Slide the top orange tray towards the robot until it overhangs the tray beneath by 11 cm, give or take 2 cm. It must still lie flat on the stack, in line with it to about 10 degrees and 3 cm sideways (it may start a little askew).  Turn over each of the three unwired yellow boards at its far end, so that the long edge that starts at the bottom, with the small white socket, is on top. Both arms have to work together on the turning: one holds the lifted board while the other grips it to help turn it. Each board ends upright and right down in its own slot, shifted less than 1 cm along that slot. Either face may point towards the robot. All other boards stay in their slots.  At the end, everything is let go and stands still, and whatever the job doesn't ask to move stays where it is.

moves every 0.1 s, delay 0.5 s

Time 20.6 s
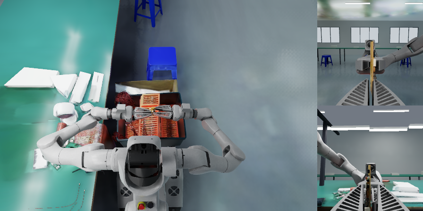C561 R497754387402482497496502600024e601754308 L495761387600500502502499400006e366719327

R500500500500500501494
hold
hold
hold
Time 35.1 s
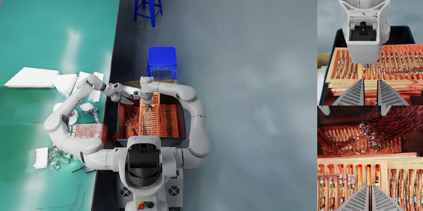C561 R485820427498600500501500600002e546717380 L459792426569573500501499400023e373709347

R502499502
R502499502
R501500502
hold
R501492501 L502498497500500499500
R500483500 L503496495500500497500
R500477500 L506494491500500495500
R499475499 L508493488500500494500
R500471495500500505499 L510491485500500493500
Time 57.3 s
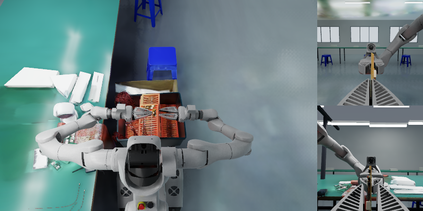C561 R506760386401486498498501600023e613733319 L494761388600500502502499400001e366714332

R480500498
R479499498
R484499498
R490499499
R495500499500498499477
R498500499500498499477
R499499499501499500492
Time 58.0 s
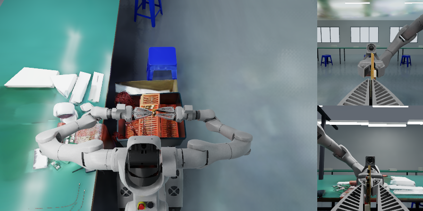C561 R501760387401486499498501600023e612733319 L494761388600500502502499400001e366714332

R499499499501499500494
R499499499501499500494
R499499499500500500494
hold
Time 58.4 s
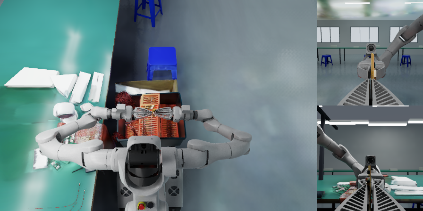C561 R498760386401486498498502600007e612734320 L494761388600500502502499400001e366714332

hold
hold
hold
L501501499500501500524
L501501499500501500524
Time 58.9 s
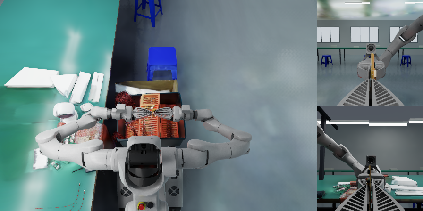C561 R498760386401486498498502600007e612734320 L494761388600500502502499400001e366714332

L500500500500500501517
hold
hold
hold
hold
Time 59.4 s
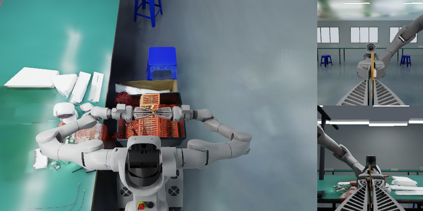C561 R497759386401486498497502600007e612734320 L495761388600500502502499400014e366714332

L494500501
L488499500
R506505503500500496494 L480499501
R512509506500500493494 L475499503
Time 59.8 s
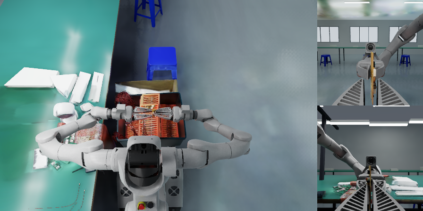C561 R497759386401486498497502600007e612734320 L494761387600501502502499400023e366714332

R506514513501500485494 L474506510499500504500
R497518517501500478494 L476512515499500508500
R493516521501500476494 L479514523500499512500
R494517521501500476494 L481517525500499514500
R493517521501501476494 L481519525500500515500
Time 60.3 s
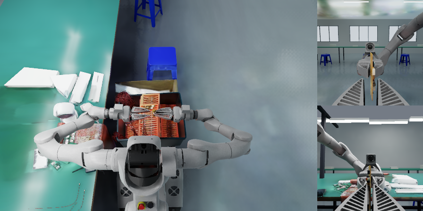C561 R499761387401489498497502600007e612733320 L489761387600501501501499400023e366712330

R492517521500501476494 L482519526500500515500
R492516520500500476494 L483517526501500514500
R491516520501500476494 L483517525501500514500
R489515519501499477494 L484517525500500514500
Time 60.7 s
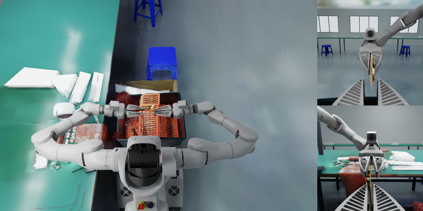C561 R498769392402519497497502600007e614726322 L481766393599513501502498400023e365708330

R489515519501499477494e476510548 L484517525500500514500e504503510
R488514520501499476494e468510555 L484517526500501514500e505505512
R486520511498499477494 L485525519498500514500
R485517513499499477494 L486521522499500514500
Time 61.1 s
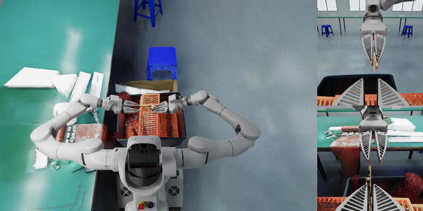C561 R496778400414551498499503600007e613722330 L473775403594534502502499400023e365705332

R486513518501499477494 L485516525500500514500
R485512518501499477494 L487514523500500513500
R485511519501499477494 L489513520499500511500
R485512519500499476494 L492509514499501508500
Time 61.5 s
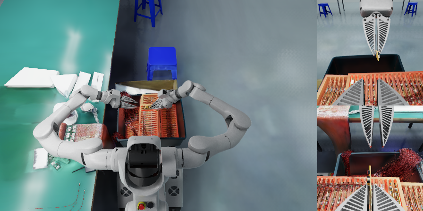C561 R494786408437578499500501600007e603724349 L466782413585553502502499400023e367705336

R485512519501499476494 L495506510500501506500
R486522515501499482494 L498503505
R487534510501499488494
R493535503500499494494
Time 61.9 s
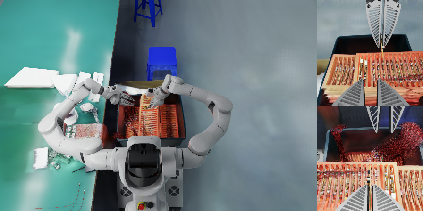C561 R491795415466594499501501600007e582720369 L460790422573568502503499400023e370705343

R494529497e489509499 L500501498
R498517497e498503499 L500501498
R498506496
R497500497
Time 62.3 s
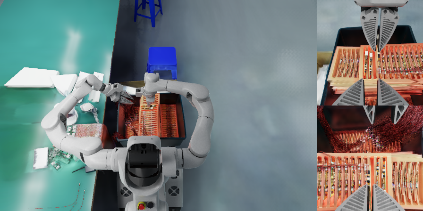C561 R488804422495600500501500600007e558714380 L458792426568573501502500400023e372705347

R498500497
R498500497
R498500497
R499500498
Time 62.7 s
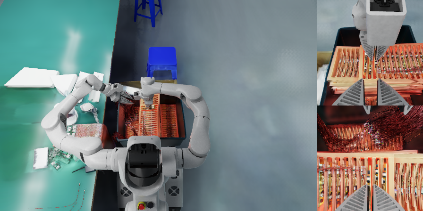C561 R487813423499600501500499600007e552716380 L458792426568573501502499400023e372705347

hold
hold
hold
R499502500
R499505500
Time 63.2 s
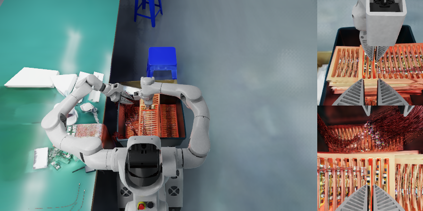C561 R486813422499600501500499600007e551716380 L458792426568573501502499400023e372705347

R498506499
R499507498
R499507499
R500506499
R500504499e501497501
R500503500e501496501
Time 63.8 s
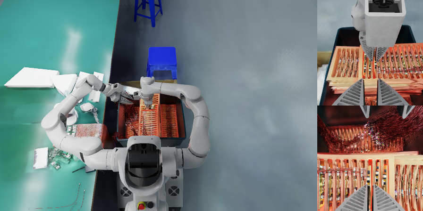C561 R486813422498600500500500600007e551717380 L458792426568573501502499400023e372705347

R499499503
R500499502
hold
R500502501
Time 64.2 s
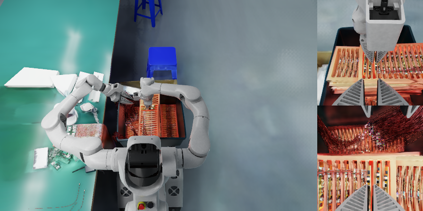C561 R486815422499600500500500600007e551717380 L458792426568573501502499400023e372705347

R500504501
R501506500
R501508499
R501508499
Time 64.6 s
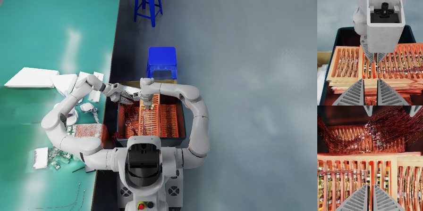C561 R485816422499600500500500600007e550717380 L458792426568573501502499400023e372705347

R501508500e500497501
R501508501e500496501
R500500500
R500500500
R500500500
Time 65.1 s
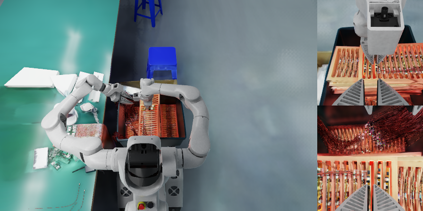C561 R485817422498600500500500600007e550717380 L458792426568573501502499400023e372705347

R501499499
R501498499
hold
R500499502
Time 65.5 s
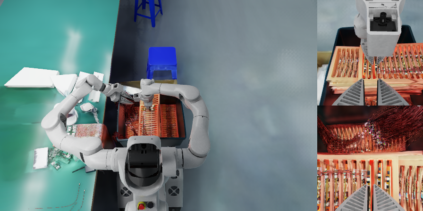C561 R486818422499600500500500600007e550716380 L458792426568573501502499400023e372705347

R500500504499501500494
R499500503
R499499502
R500499502
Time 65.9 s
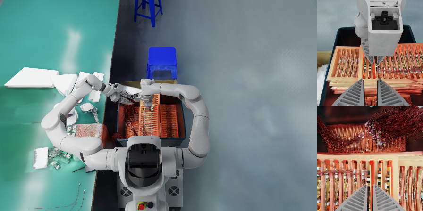C561 R486818422499600500500500600007e551716381 L458792426568573501502499400023e372705347

R500500501
Re501492502
R500502501e500492502
R499502502
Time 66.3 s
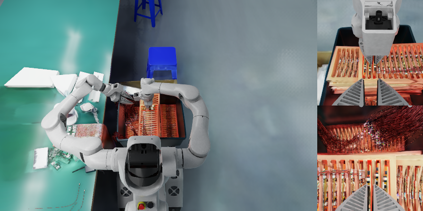C561 R486818423499600500501500600007e550716381 L458792426568573501502499400023e372705347

R500504500
R500504500
R500504500
R501504499
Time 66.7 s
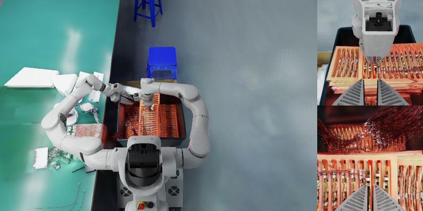C561 R486818423499600499500501600007e550715381 L458792426568573501502499400023e372705347

R501504499
R501503499
R501502499
hold
R500501499500500500514
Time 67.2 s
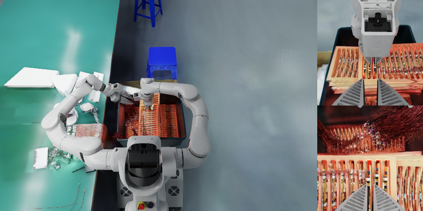C561 R486819423498600499500501600007e549714381 L458792426568573501502499400023e372705347

R500501500500500501506
hold
hold
R499499498
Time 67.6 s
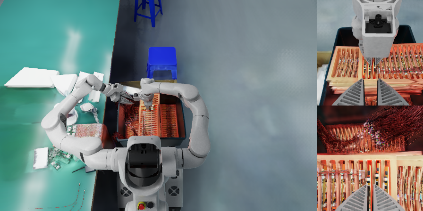C561 R486819423499600500500500600007e549714381 L458792426568573501502499400023e372705347

R499499498
hold
hold
R500489500
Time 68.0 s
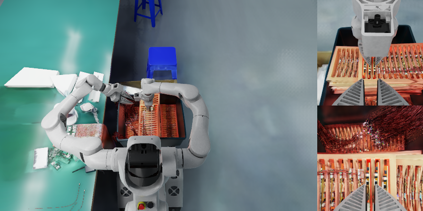C561 R486820424498600500501500600013e550714381 L458792426568573501502499400023e372705347

R500479500
R503469502500500501500
R507465503500500503500
R523467504500500512500
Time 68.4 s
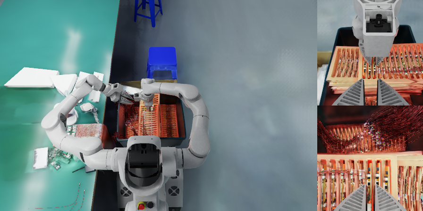C561 R486819423498600500500500600013e550714381 L458792426568573501502499400023e372705347

R537471504500500521500
R551475506501502526535
R554477506501502527535
R555480503500502527521
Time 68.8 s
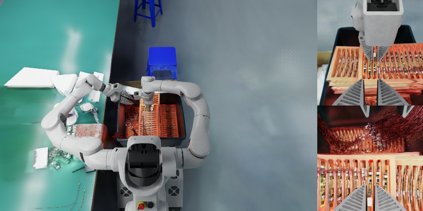C561 R486812422496600499500501600013e555710381 L458792426568573501502499400023e372705347

R555481503500501527500
R546486503500501521500
R537492502500502515500
R517496500500501508500
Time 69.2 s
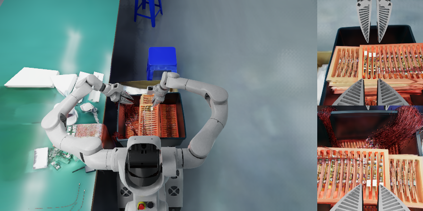C561 R498801423467595498498501600035e584708371 L458792426568573501502499400023e372705347

R508500499
hold
hold
hold
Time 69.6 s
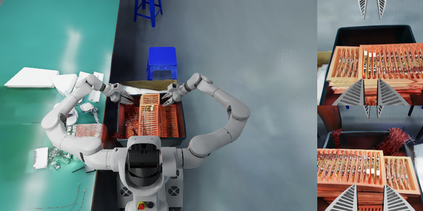C561 R516794425438579498499501600047e605713351 L458792426568573501502499400023e372705347

hold
hold
hold
hold
